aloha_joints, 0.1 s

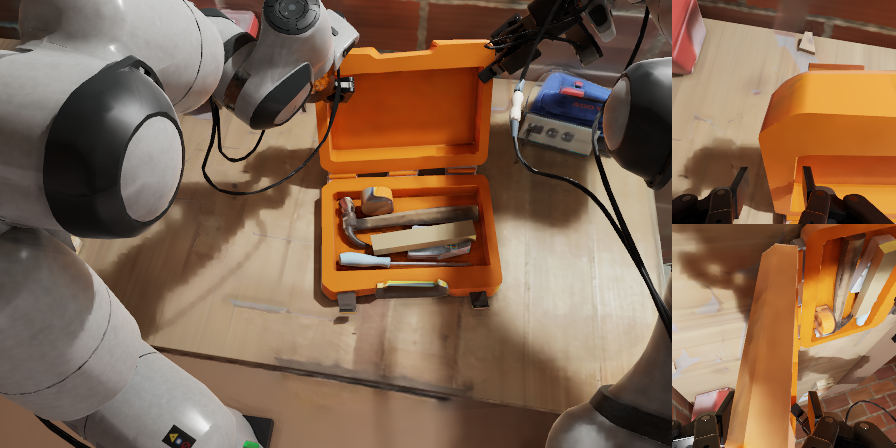R joints -1 42 -1 -73 48 90 79, 659 -98 218, -27 73 -63, -95 -9 30, 61. L joints -25 3 16 -138 26 163 -42, 586 188 182, 43 8 -90, 16 -99 -1, 48. Camera -107 -6 915, 51 14 -85, 15 -99 -8
[-0.431, 0.053, 0.275, -2.406, 0.454, 2.845, -0.734, 0.54, -0.015, 0.737, -0.023, -1.275, 0.832, 1.568, 1.382, 0.69]

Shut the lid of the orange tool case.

[-0.428, 0.066, 0.265, -2.400, 0.432, 2.853, -0.718, 0.53, -0.016, 0.731, -0.023, -1.282, 0.831, 1.562, 1.384, 0.69]
